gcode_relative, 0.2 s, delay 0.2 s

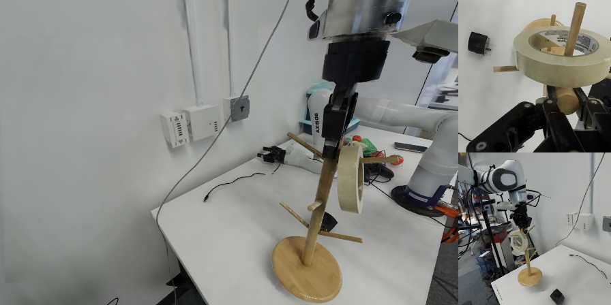R 570 135 393, -2 4 -100, -25 97 4, 24. Camera 452 456 553, 70 -54 -48, -63 -78 -5

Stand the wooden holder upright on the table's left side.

G91 G1 X0.6 Y10.7 Z-9.3 A0.0 B0.0 C0.0 S0.0
